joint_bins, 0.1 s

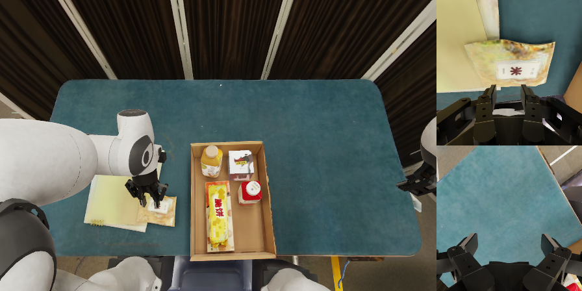R joints -28 -28 -3 -144 -2 116 46, 332 -458 321, 0 0 -100, -85 53 0, 85. L joints -14 4 10 -155 -5 124 -40, 240 221 70, -58 -2 -81, -5 -100 7, 35. Camera 154 -7 870, 36 2 -93, 7 -100 1

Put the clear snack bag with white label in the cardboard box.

128 128 128 128 128 128 128 255 128 128 128 128 128 128 128 105
